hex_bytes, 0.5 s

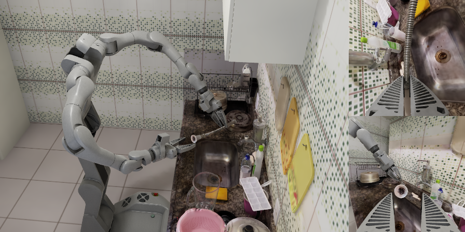R 74 1146 1423, 77 17 62, 64 -11 -76, 70. L 303 1223 1682, 52 75 -40, -72 64 26, 14. Camera 1431, 0 56 83, 100 0 0

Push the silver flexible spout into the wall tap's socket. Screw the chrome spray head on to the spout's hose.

870B0B6BB7B98318BC66297559479E9C2804527FFF
